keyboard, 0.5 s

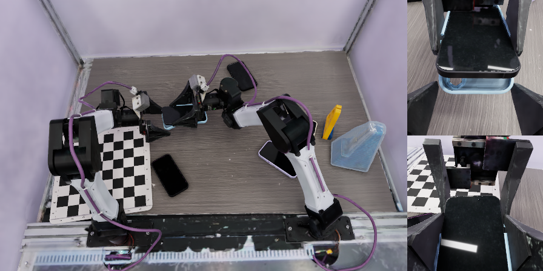R -129 813 558, -98 -8 -20, -20 -1 98, 75. L -166 852 553, 97 18 19, 19 -3 -98, 89. Camera 948, -3 86 50, 100 4 0

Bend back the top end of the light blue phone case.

R> s1 q1 l1 x10 L> d1 r3 j2
